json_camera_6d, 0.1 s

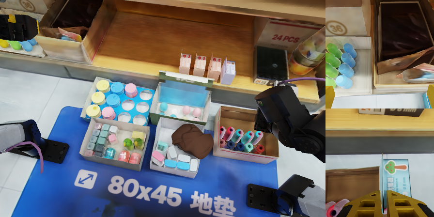R 308 17 608, 21 -20 96, 97 16 -18, 2. L -410 -244 590, 17 -43 89, 98 18 -10, 93. Camera 703, 0 -47 -88
{"right": {"position": [0.308, 0.017, 0.608], "rotation": [0.117, -0.966, -0.231, 0.970, 0.160, -0.181], "gripper": 0.002}, "left": {"position": [-0.410, -0.244, 0.590], "rotation": [0.121, -0.883, -0.453, 0.978, 0.184, -0.097], "gripper": 0.093}}

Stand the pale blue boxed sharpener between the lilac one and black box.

{"right": {"position": [0.305, 0.000, 0.573], "rotation": [0.126, -0.975, -0.182, 0.984, 0.147, -0.105], "gripper": 0.000}, "left": {"position": [-0.410, -0.244, 0.590], "rotation": [0.121, -0.883, -0.454, 0.978, 0.184, -0.097], "gripper": 0.093}}
